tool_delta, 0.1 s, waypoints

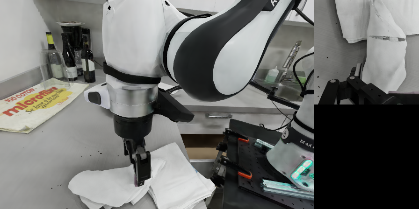R -30 302 251, 2 100 0, 40 -1 -92, 88. Camera 805, 4 45 89, 100 -9 0

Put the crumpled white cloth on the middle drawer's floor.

R499499533501497502499
